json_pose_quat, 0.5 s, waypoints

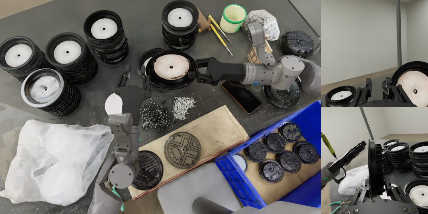R 486 -29 291, 45 89 2, 86 -42 -30, 29. L 525 115 335, 82 -49 31, -52 -86 1, 29. Camera 267 159 790, 30 -12 -95, -41 -91 -1
{"right": {"position": [0.486, -0.029, 0.291], "rotation": [0.461, -0.646, -0.274, -0.543], "gripper": 0.029}, "left": {"position": [0.525, 0.115, 0.335], "rotation": [0.220, 0.567, -0.152, 0.779], "gripper": 0.029}}

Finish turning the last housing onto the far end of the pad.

{"right": {"gripper": 0.000}, "left": {"position": [0.553, 0.152, 0.376], "rotation": [0.188, 0.735, -0.223, 0.613], "gripper": 0.030}}
